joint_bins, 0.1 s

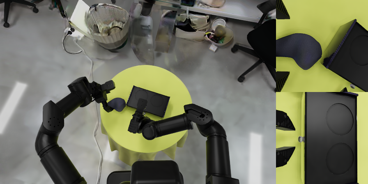R joints -81 -13 114 -103 -143 -35 -78, 432 12 51, 38 -13 -92, -34 -94 -1, 38. L joints -103 39 -133 -75 60 21 -42, 538 207 60, 7 -31 -95, -98 -22 0, 108. Camera 71 42 1279, 40 0 -92, -2 -100 -1

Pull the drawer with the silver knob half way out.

128 128 128 128 128 128 128 93 128 128 128 127 128 128 128 255
